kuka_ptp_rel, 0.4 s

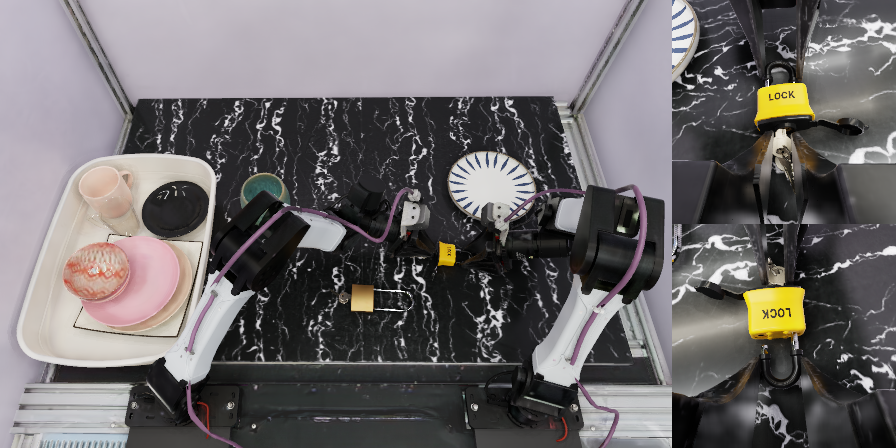R joints -16 115 56 -42 -65 -101, 309 -247 19, 17 90 -41, 98 -19 -1, 32. L joints -43 139 83 31 55 23, 322 -166 29, -18 -95 -25, -98 19 -4, 18. Camera -176 11 962, 51 2 -86, 1 -100 -2

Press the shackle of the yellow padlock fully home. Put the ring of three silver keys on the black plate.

R: PTP_REL {A1 2.20, A2 -1.06, A3 -1.23, A4 4.21, A5 -0.39, A6 5.19}
R: GRIP(0.0)
L: PTP_REL {A1 0.04, A2 0.08, A3 0.12, A4 -0.09, A5 0.07, A6 0.00}
L: GRIP(0.0)
